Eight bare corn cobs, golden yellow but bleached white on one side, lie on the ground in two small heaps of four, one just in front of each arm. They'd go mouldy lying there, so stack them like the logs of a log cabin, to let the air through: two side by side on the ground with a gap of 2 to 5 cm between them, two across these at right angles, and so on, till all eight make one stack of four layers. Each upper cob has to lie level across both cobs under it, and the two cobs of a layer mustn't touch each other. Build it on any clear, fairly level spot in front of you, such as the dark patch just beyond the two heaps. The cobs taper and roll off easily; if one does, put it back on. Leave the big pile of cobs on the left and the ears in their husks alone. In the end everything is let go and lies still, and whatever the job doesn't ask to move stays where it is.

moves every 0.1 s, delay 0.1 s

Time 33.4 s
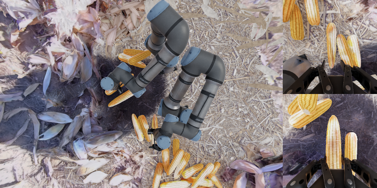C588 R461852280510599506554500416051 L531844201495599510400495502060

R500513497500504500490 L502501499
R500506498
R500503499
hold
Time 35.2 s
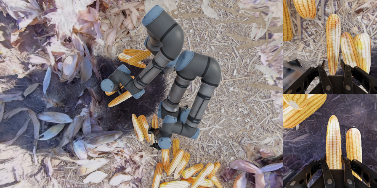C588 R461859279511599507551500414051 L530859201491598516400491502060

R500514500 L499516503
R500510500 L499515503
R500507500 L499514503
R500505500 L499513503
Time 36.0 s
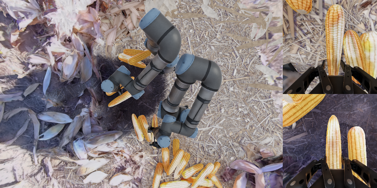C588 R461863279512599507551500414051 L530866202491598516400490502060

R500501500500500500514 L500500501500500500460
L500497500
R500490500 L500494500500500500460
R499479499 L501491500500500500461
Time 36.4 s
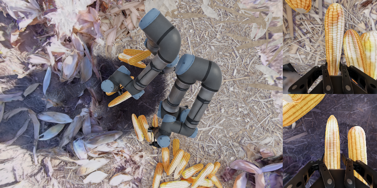C588 R461863279512599507551500414065 L530866203491598516400490502040

R502459505 L500480499500500500461
R504443509 L500471499500500500461
R515438527499500501521 L492456506
R526438544498501503521 L483444514500499500490
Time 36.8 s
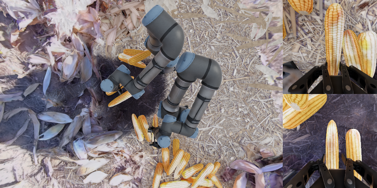C588 R462854280512599507551500414065 L530861202491598516400490502040

R536446560498502504521 L465446530500495499490
R544455571497503505521 L450452544501491499490
R549462577497503506514 L437464556501488498490
R551467580497503506500 L429475563502485498490
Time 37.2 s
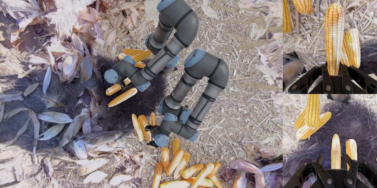C588 R471840294508600505550500413085 L521848210491598516400491497040

R552471582497503506500 L424482568502484498490
R553473583497503506500 L422486570502483498490
R550478578497503506500 L421488572502483498490
R547483573497503505500 L420490572502483498490
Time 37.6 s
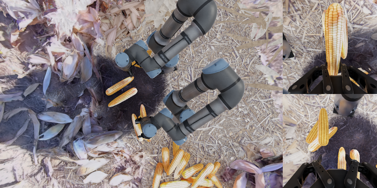C588 R483833314503600502548500412086 L503844226491598516402493483040

R538494558498502504500 L420490573502482498490
R530504545499501502500 L419491573503482498490
R520506529 L420491573503482498490
R512506518 L420491572503482498490
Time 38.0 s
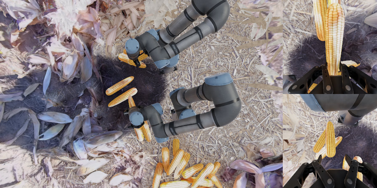C588 R492832327501600500546500411086 L484841243490598516405496469040

R506504510 L420491572502483498490
R503502505 L420492572502483498490
R502501503 L424495568502485498490
R501500502 L429499564502488498490
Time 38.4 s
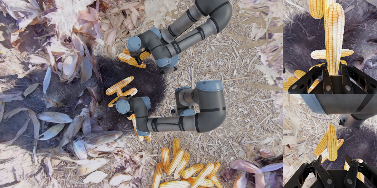C588 R494833329501600500546500411086 L465839260490598517410498455040

L443507551501491499490
L456514539501495499490
L472513525
L483510514
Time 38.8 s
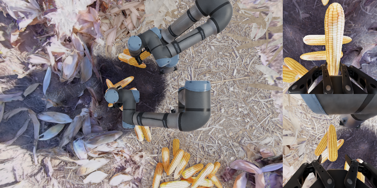C588 R494833330501600500546500411086 L452841272489598517414500449040

L491506507
L495503503
L497502501
hold
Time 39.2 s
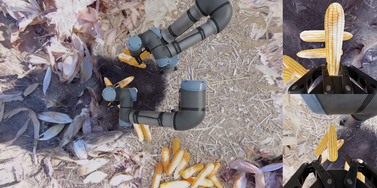C588 R494833330501600501546500411086 L450842274490598517414500449040

hold
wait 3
R502510501 L499506500499499500490
R505521502499499501500 L498514501498499499490
R508536504 L498521501497499499490
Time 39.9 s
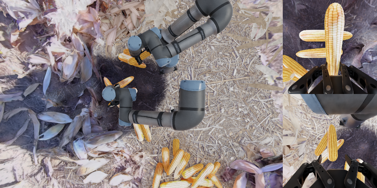C588 R494834330500600500546500411086 L449843274489598517414500449040

R511547506 L498526501497499499490
R509550505 L499525501
R507549504 L500523500
R505541503 L501518500
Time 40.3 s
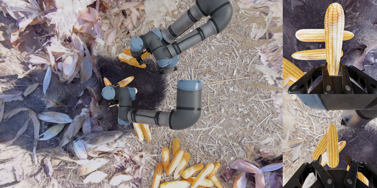C588 R496844331499600500547500412086 L448848274490598515414499448040

R503534502 L501514500
R503526501 L502510500
R502520501 L502507500
R502515501500499500460 L502505501500500499524
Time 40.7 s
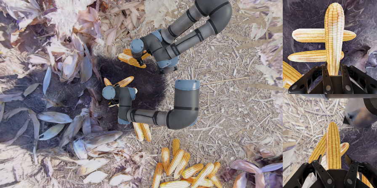C588 R496852331499600500547500412086 L448851274490598515415499448040

R501511501500499500460 L502504501500500499524
R501506501500499500460 L501503501500500499524
R501501501 L501502500500500500524
R501498501500500500460 L501501500500500500521
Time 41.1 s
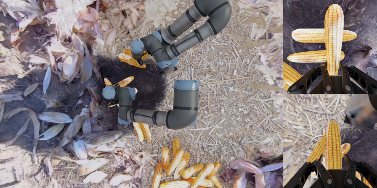C588 R496854331499600500548500412063 L449852274490598515415499448060

R501496501500500500460
R500493500500500500460 L501488499
R499490500500500500460 L501477498
R495481500500500500460 L508459489
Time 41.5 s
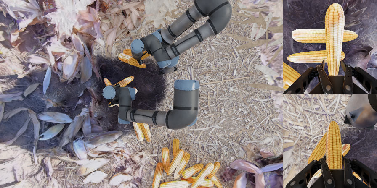C588 R497853331499600500548500412051 L449852274491599514415500448063

R492472500 L514443479
R485468483501491500490 L529447460499501500511
R479465465502483501490 L542455444499502500511
R475472447505466502490 L553471431497503499511
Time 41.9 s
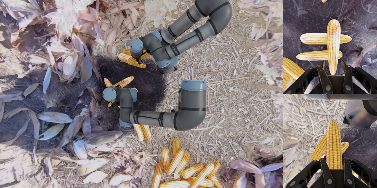C588 R494847329499600500551500414051 L453840268491599514414499448063

R474478434507451502490 L560484423497504499511
R474486427508440502490 L564493418496505498500
R475491423510434501490 L566498416495506498500
R475494421511430500490 L567501416495506498500
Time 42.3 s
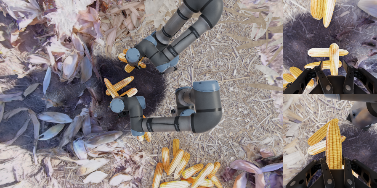C588 R487842314497600505581506442051 L468836249492599512412499452074

R475495420512429499490 L567502416495507498500
R475496419513428497490 L567503416495507498500
R475497419513428496490 L567503416495507498500
R476500420513433495490 L567503416495506498500
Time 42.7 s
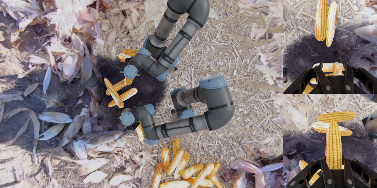C588 R481840295493599512600507498051 L483836228495600508410499457074

R476503422513438495490 L567503416495506498500
R481510436510454496490 L568503416496506498500
R485516449507469497490 L568503416496506498500
R490515466504482498490 L568504416496507498500
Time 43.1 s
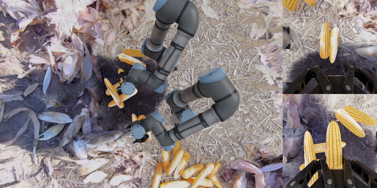C588 R475841277490598518590501544051 L499837207497600504408499462074

R494512480502491499490 L568504416495507497500
R497507489501496500490 L564507421496506498500
R498503495 L560509427497504498500
R499501498 L548515442498503499500
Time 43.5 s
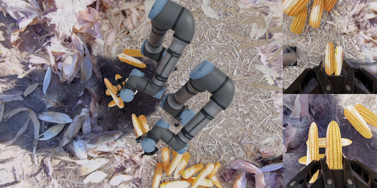C588 R474844273489598519586500551051 L515839187499600501406499467074

L537519456
L524516472
L514512483
L508507491
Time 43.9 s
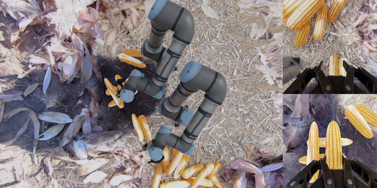C588 R474844272489598519586500551051 L523843177499600500405499468074

L504503495
L502501497
hold
hold
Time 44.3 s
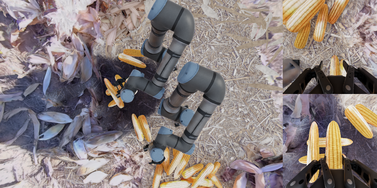C588 R474844272489598519586500551051 L524843176499600500405499468074

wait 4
R500507500499500499490 L499509501
R500513499 L499519501
R500519499498499499490 L499531502500499499500
R500523500 L499540502
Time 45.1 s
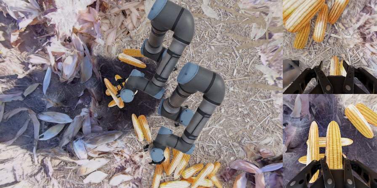C588 R474846272489598518586500551051 L524846176499600500405499468074

R500521500 L499540502
R500519500 L499538501
R500515501 L500531501
R500511501 L500526501
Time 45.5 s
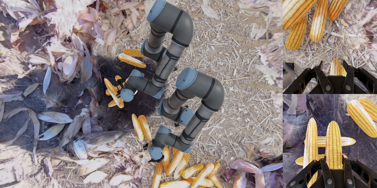C588 R474851272489598517586500552051 L524855176500600500405500467074

R500508501 L500521501
R500505501 L500518501
R500504500500500499516 L500516501
R500503501500500499516 L500515501
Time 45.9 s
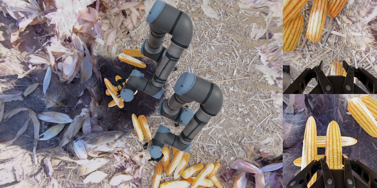C588 R474852272489598517586500552051 L524860176500600500406500467074

R500502501500500499516 L500514501
R500502501500500500516 L500513501
R500502501500500500516 L498511504
L497509508
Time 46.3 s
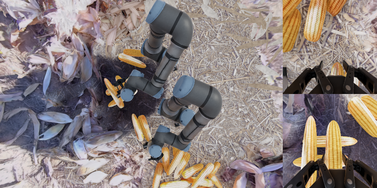C588 R474852272490598517586500552067 L524864176500600500406500467074

R500489499 L495506515
R501476498 L493504520
R506458510500503500500 L492502524
R511443521499505500500 L491501526
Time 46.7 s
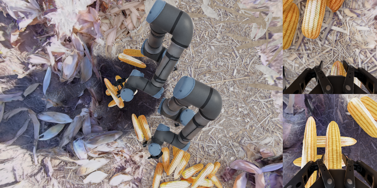C588 R474850272490598517586500552067 L522865180500600500406500467074

R518450541495522502500 L490500528
R523461557491538503500 L490500529
R525477568488554503500 L490500530
R527490574487564503500 L490500530
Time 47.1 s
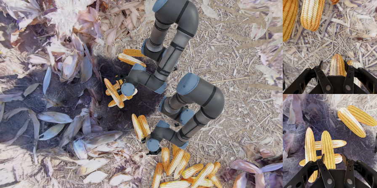C588 R478838282492599514594503533067 L520865186500600500406500467074

R527498576486571502500 L490500530
R527502576486574501500 L490500530
R527504577487575499500 L490500529
R527505577488576498500 L490500529
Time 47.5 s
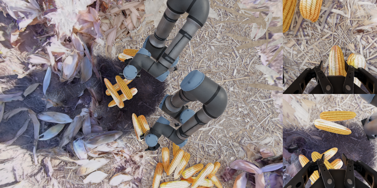C588 R485837301496600506596506474067 L518865193500600500406500467074

R528505577489576496500 L491500527500500500460
R528505576490576494500 L492501525500500500460
R528505576490576493500 L494500518500500500460
R528506576491576491500 L497499512
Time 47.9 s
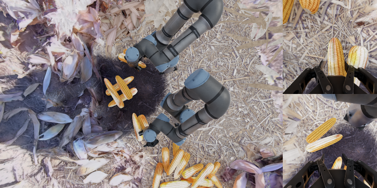C588 R491839320501600497562498421067 L515865199500600500406500467061

R528508576492572491500 L498497507500500500460
R528511575494567490500 L499495504500500500460
R524516562495549492500 L499493502500500500460
R520521549497533494500 L499490501500500500460
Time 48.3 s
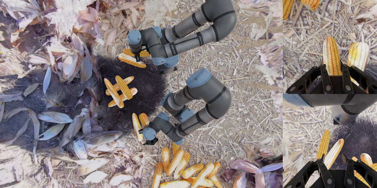C588 R498841338505599490507489401067 L515865201500600500406500467047

R514518532498519497500 L499491500
R509513519499510498500 L499493500
R505508510500504499500 L499496500
R502504504 L499497500
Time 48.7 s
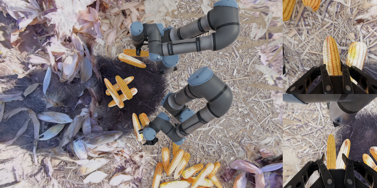C588 R501845345505599487491488401067 L515863201500600500406500467047

R501502502 L499498500
hold
hold
hold
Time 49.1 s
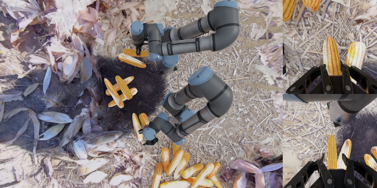C588 R501846346506599487491488401067 L515863201500600500406500467047

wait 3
L500489500
L500478500
L499456502
L497438504500498500490
L488430518500483500490
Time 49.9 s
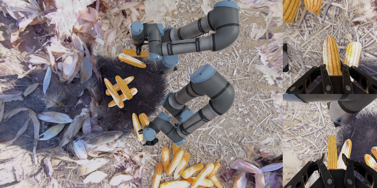C588 R501846346506599488491488401067 L515856201500600500406500467047

L479427532500468500490
L468438550500452501490
L460450563500441501490
L454464572500434501490
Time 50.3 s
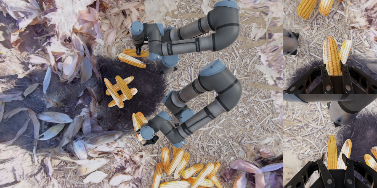C588 R501846346506599488491488401067 L509839209500600499418500442047

L449474579500430501490
L445479584500426501490
L442482589500422501490
L438483594500418501490
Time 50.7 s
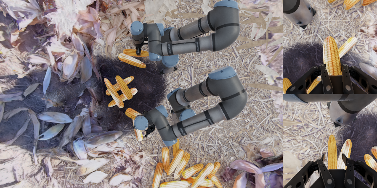C588 R501845346506599487491488401067 L498833225499600499458499409047

L435484599500414501490
L435488600500417501490
L435491601501421502490
L443500591500435501490
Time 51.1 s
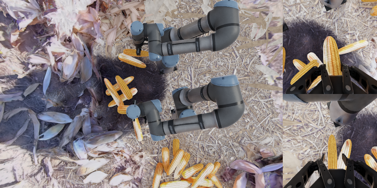C588 R501845346506599487491488401067 L489831239499600499500499400047

L451508579500449501490
L463510562500463501490
L476510542500477501490
L487507524500487500490
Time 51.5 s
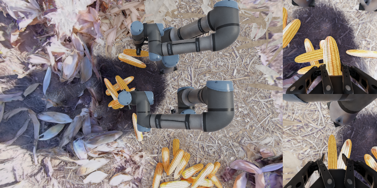C588 R501845346506599487491488401067 L478832256499600499538499408047

L493504512500494500490
L497502505
L498501502
hold
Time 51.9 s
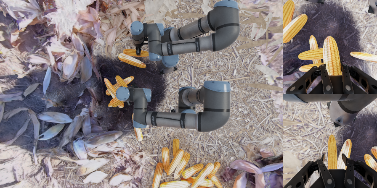C588 R501845346506599487491488401067 L476833259499600499543499410047

hold
hold
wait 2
R500509499 L501505499501500499490
R500519497 L501511499
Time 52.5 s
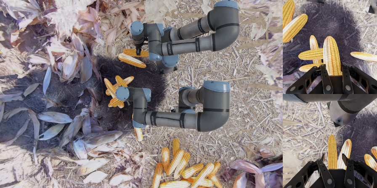C588 R501845346506599487491488401067 L476833259499600499543499410047

R501531496501499500500 L502516500502500498490
R502540495 L502521500
R502541495 L502520500
R503538496 L502518500
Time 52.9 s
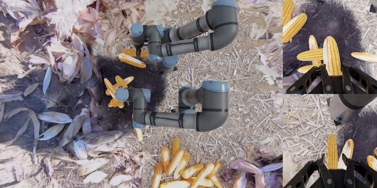C588 R501853345505599488491488401067 L476836259500600500543500410047

R503532496 L501514500
R503527497 L501510501
R502522498 L501507501
R502519498 L501505501
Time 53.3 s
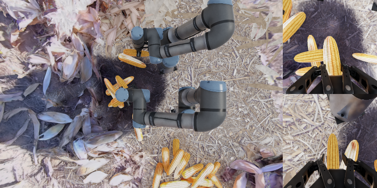C588 R501860344505599488492489401067 L476839259500600500543500410047

R502517498 L501504501500499500527
R502516498 L501503500500499500527
R502514499 L501502500500499500527
R502513499 L501502500500500500527
